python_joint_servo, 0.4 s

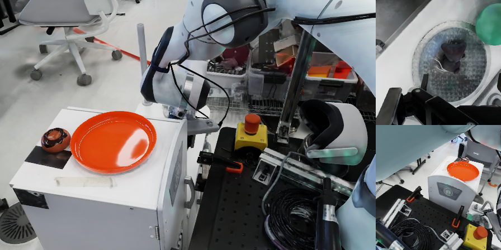R joints -27 71 -7 -88 53 144 -40, 509 -285 -303, 14 35 -93, 59 72 36, 88. Camera 231 461 555, 21 -72 -66, -96 -28 0
arm.servo_j([-0.477, 1.241, -0.128, -1.539, 0.931, 2.507, -0.699])
arm.gripper.move(0.088)

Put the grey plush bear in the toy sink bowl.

arm.servo_j([-0.493, 1.204, -0.127, -1.577, 0.925, 2.465, -0.730])
